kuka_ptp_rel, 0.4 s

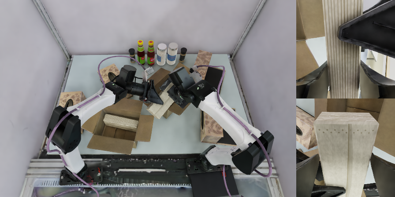R joints 31 75 75 -55 16 71, 290 -147 240, 63 5 -78, -54 -70 -48, 84. L joints -39 106 80 -10 53 -36, 261 -94 227, -11 -94 -33, -46 -25 85, 42. Camera -139 -14 951, 50 -3 -86, -8 -100 -1

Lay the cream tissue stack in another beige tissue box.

R: PTP_REL {A1 -0.12, A2 0.41, A3 -0.57, A4 0.95, A5 -0.08, A6 -0.11}
R: GRIP(84.4)
L: PTP_REL {A1 0.00, A2 0.05, A3 0.00, A4 0.00, A5 0.00, A6 0.00}
L: GRIP(31.6)
